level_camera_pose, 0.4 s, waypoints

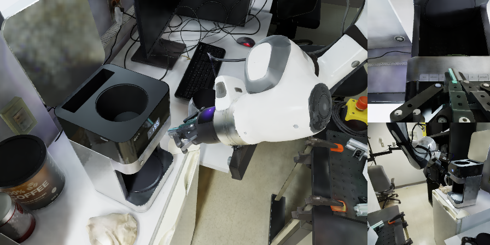R -25 511 390, -66 67 35, -46 1 -89, 0. Camera 787, 0 77 64, 100 0 0
R494628347434567535454501411000

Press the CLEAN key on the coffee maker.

R489630349434567534454500411000
